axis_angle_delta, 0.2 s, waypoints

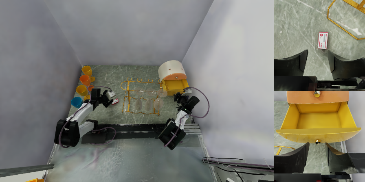R 263 -403 144, 96 4 -27, 4 -100 -1, 50. L 249 202 76, 51 -55 -66, -82 -54 -19, 63. Camera -193 1 961, 52 -4 -85, -2 -100 4

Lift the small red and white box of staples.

right position: 0.1 0.0 0.2; rotation: -0.12 -0.06 0.99 0.6; gripper: 5.0
left position: -0.1 -0.1 0.0; rotation: -0.18 0.94 -0.28 0.9; gripper: 6.5
